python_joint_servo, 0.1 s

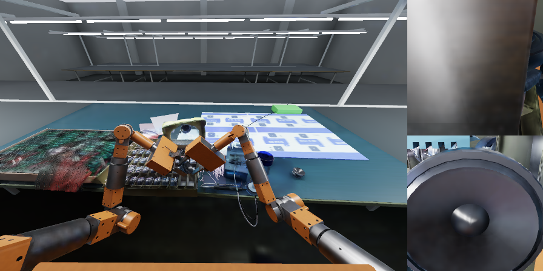R joints 150 -101 -105 -70 52 104 45, 474 75 148, 0 71 -70, -1 -70 -71, 77. L joints -127 -100 105 -110 -52 118 34, 472 93 150, 0 -71 -71, -100 0 0, 59. Torso joints 33. Base. Camera 54 0 612, 83 0 -56, 0 -100 0
right.servo_j([2.625, -1.767, -1.839, -1.229, 0.910, 1.808, 0.785])
right.gripper.move(0.077)
left.servo_j([-2.217, -1.737, 1.838, -1.919, -0.903, 2.057, 0.602])
left.gripper.move(0.059)
torso.move(0.033)
base.move(0.000, 0.000, 0.000)

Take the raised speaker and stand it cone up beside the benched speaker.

right.servo_j([2.622, -1.770, -1.840, -1.228, 0.908, 1.804, 0.784])
right.gripper.move(0.064)
left.gripper.move(0.018)
